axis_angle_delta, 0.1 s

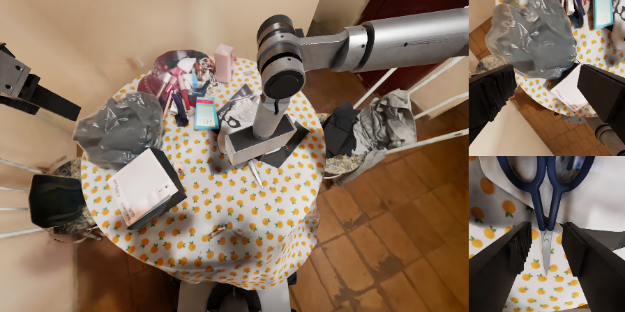R 558 -51 37, 7 3 -100, 38 -92 0, 37. L 569 332 245, 20 -4 -98, -18 -98 1, 72. Base. Head 0 66. Camera 372 0 472, 41 0 -91, 0 -100 0

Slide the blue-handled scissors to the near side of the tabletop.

right position: 0.0 -0.1 -0.3; rotation: -0.47 0.87 -0.14 0.9; gripper: 3.6
left position: 0.0 0.0 0.0
